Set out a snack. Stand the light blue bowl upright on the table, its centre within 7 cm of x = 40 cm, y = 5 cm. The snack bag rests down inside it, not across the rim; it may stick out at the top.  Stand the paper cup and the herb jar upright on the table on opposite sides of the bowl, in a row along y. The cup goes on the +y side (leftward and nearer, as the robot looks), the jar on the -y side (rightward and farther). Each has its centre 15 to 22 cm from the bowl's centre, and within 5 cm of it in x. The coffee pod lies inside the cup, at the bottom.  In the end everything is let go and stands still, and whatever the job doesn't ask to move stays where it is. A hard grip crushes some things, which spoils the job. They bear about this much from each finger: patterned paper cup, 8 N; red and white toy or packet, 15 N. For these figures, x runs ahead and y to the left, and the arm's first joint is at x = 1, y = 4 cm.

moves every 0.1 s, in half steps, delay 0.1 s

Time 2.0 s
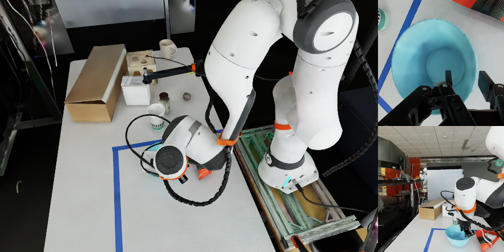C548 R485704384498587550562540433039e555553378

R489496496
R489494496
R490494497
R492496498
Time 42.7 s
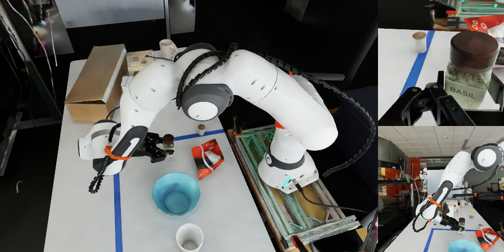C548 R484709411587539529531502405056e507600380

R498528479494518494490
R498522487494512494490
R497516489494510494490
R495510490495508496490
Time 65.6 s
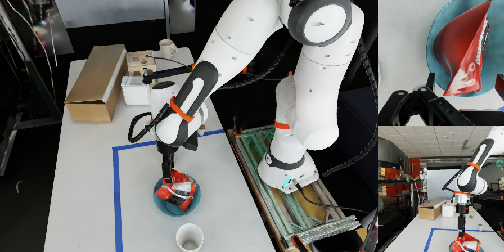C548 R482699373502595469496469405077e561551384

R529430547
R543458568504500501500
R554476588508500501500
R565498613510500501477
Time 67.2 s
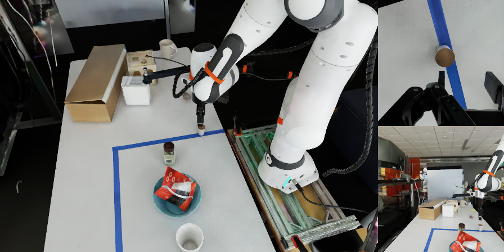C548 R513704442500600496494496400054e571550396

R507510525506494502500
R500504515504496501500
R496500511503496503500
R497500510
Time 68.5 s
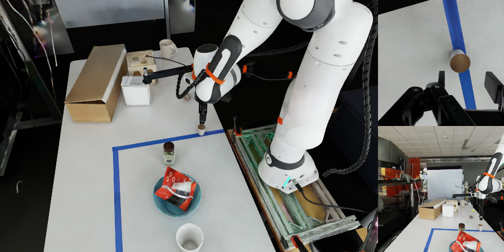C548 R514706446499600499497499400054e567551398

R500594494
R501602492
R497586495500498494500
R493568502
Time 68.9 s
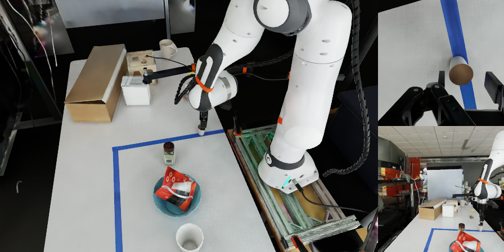C548 R515717445499600499497499400054e556555400

R489542507
R487522506
R489508503
R488500498
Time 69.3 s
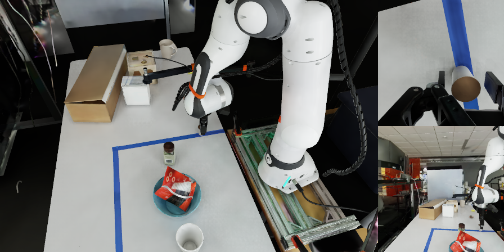C548 R516724446501600499498499400054e547559404

R489498496499502504460
R490500497499502502460
R494500498499502502460
R498500499500502500460
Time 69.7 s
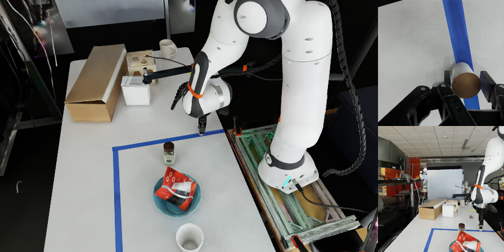C548 R514724446500600499497499400038e547559404

R501500498500500500466
R501500498500500500466
R501500498500500500466
hold
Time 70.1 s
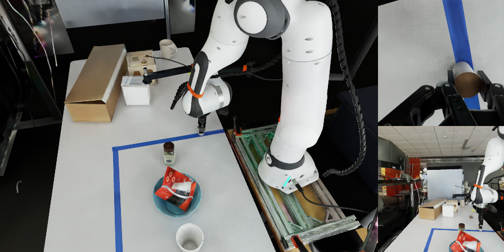C548 R514724446500600499497499400034e547559404

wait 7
R503488499
R503478499
R501458492
R497440482497500501490
R487418443491500501490
R480404412486502504490
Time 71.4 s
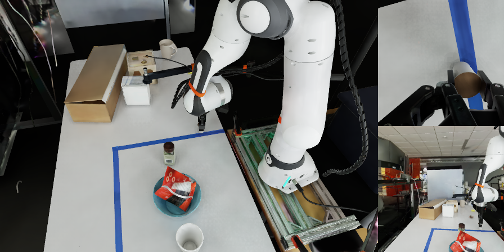C548 R513720447500600500498500400034e550557402

R472396376484502505490
R470394352481502507490
R474396338484502505490
R478398333486502504490
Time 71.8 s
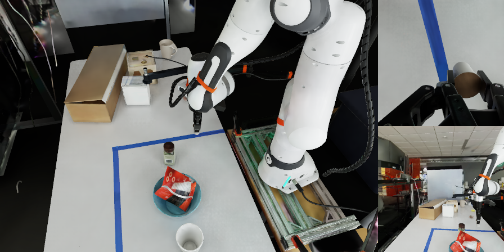C548 R507708433498600493498493400034e565551395

R482402333491500501490
R486406334
R490414335
R493420338501502496490
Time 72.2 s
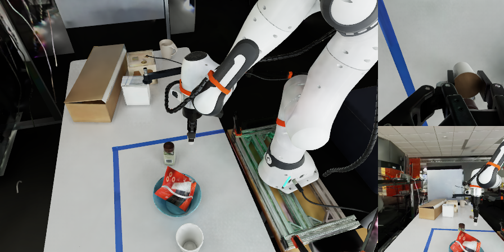C548 R501695408497599489499489401034e583548388

R497430337506502495490
R499438338508502496490
R504450335508502496490
R505458334508504494490
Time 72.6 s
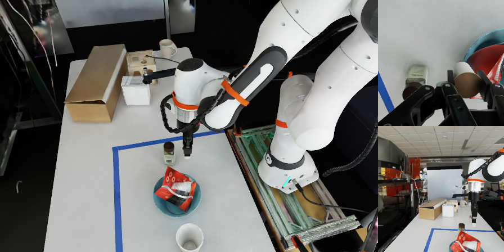C548 R498686384498600491500491400034e594549384

R505470334508506494490
R504480331508506494490
R504496331508506494490
R506512330508506494490
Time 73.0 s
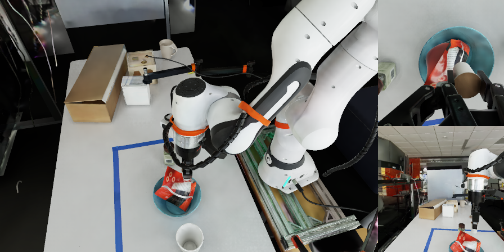C548 R498682359497600496500496400034e596549381

R506526330506506494490
R504536329504506493490
R501540345502506494490
R499540359500504494490
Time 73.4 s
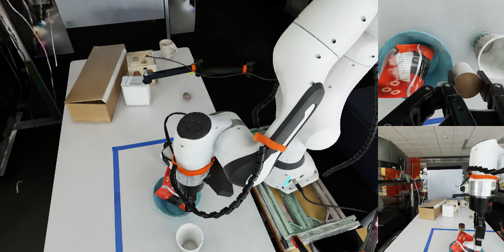C548 R500684334498600499499499400034e589549377

R497536392499504496490
R495530417
R493520449
R495510471
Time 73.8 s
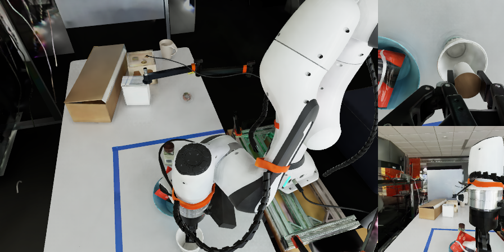C548 R501689319499600497498497400034e577549373

R494504486
R494500492
R495498494
R497500495
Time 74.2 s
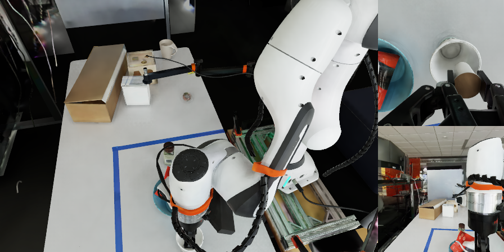C548 R501690316500600497497497400034e574549372

R499500496
hold
hold
hold
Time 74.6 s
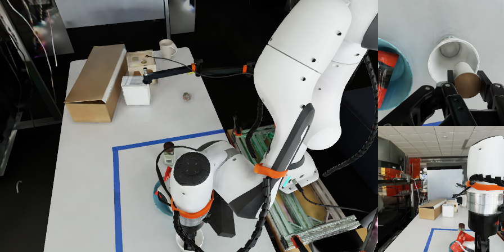C548 R500690315499600498497498400034e574549372

hold
hold
hold
hold
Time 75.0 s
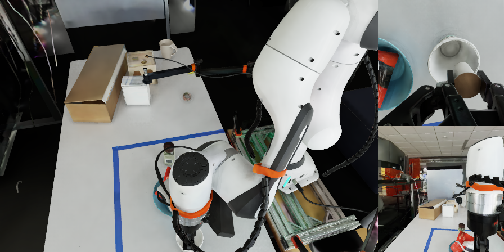C548 R500690316499600498496498400034e573550372

hold
hold
hold
hold
R500518506
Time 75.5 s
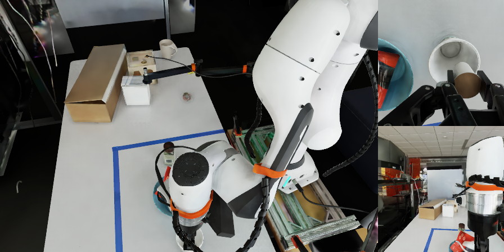C548 R500690316500600499497499400034e573550372

R502536513
R501568515
R500594513
R499596508
R501588503
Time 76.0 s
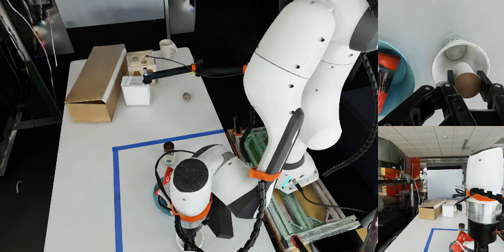C548 R501697318500600501498501400034e567551371

R498570499
R497556497
R495534496
R494520494
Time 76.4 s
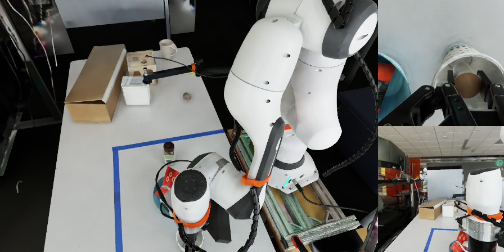C548 R501708319501600501497501400034e557554370

R494508492
R494502492
R496502492495502503514
R496502492495502503505
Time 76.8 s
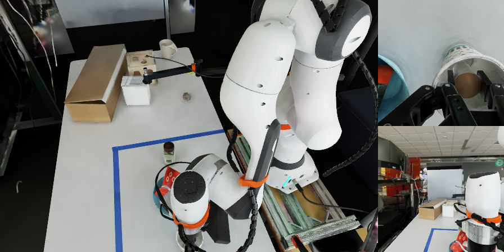C548 R501709319501600500497500400034e554555370

R497502495497500503505
hold
hold
R503502503
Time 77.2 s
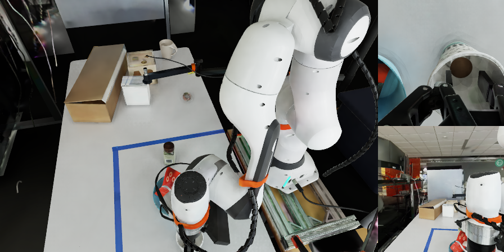C548 R500709318500600499497499400038e554555370

R503500503
R503500505
R503500505
R501500503
hold
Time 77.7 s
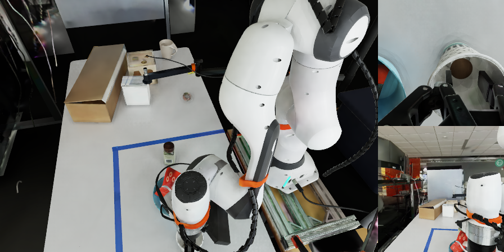C548 R500710318500600499497499400038e554555370

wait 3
R500468500
R502440501
R501398503
R506366506
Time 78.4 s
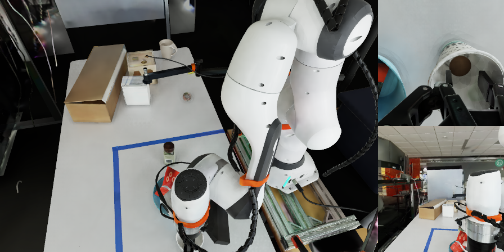C548 R500707317499600498496498400038e557554370

R508356507
R511356506
R514398502
R516438497
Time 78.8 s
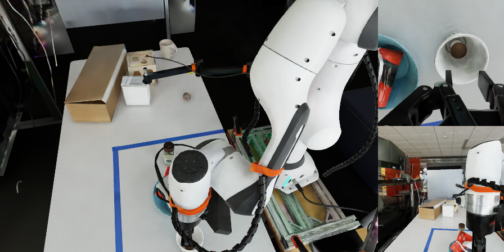C548 R498689319498600499495499400038e574549373

R518470491498496493500
R518490489499496491500
R518496489499496491500
R512494489497496495500
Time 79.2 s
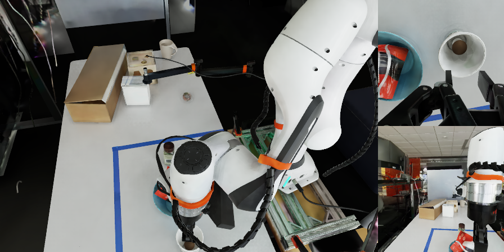C548 R500684319498600500495500400038e580549374

R506492489
R500492494
R497492497
R497496501
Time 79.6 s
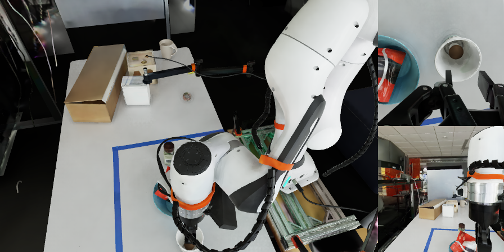C548 R501684318500600499497499400038e580549374

hold
hold
hold
hold
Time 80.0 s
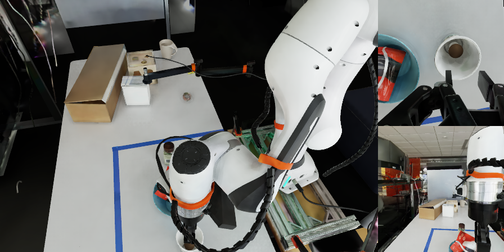C548 R501683318500600499497499400038e580549374

hold
hold
hold
hold
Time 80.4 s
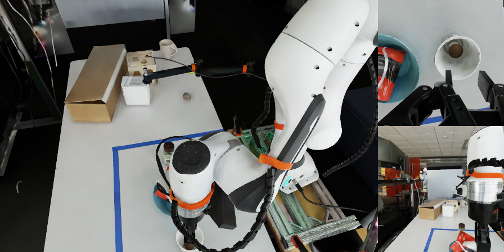C548 R501683318500600499497499400038e580549374

hold
hold
hold
hold
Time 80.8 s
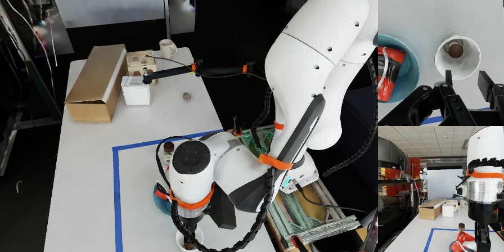C548 R501683318500600499497499400038e580549374

hold
hold
hold
hold
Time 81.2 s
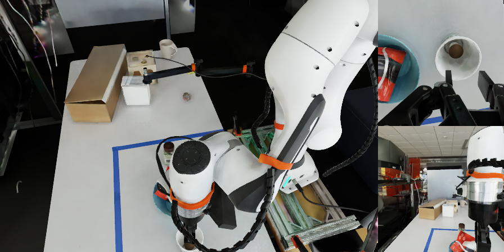C548 R501683318500600499497499400038e580549374

done
